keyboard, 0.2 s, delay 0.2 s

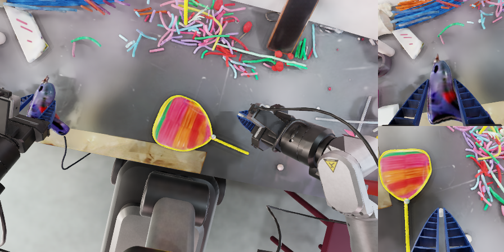R 205 624 -13, -46 84 29, 54 1 84, 8. L -335 609 24, 17 75 63, 95 4 -31, 51. Camera 699, 8 99 -6, 100 -8 0

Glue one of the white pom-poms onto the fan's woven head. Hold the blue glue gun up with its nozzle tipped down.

R> a16 r4 s1 i1 q2 j2 x5 L> d10 r4 s2 e4 j2 x42
